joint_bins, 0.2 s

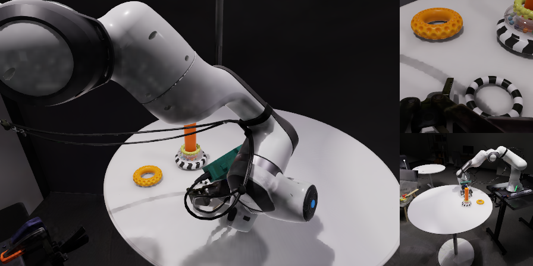R joints -21 59 -6 -83 60 93 31, 594 -57 14, 0 91 -42, 100 0 -1, 88. Camera 196 -497 521, 59 64 -49, 73 -68 -2

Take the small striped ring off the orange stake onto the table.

128 120 127 124 127 125 131 255
